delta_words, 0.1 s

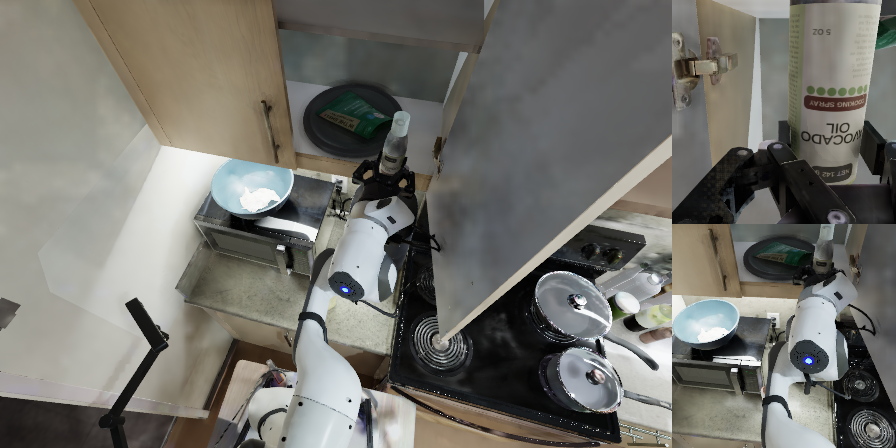R 132 564 542, 34 4 94, -94 0 34, 52. Camera 1320, 0 84 54, 100 0 0

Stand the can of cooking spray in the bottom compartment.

R right 15 up 11 away 37 tipaway 1 cw 1 tipright 1 close 40
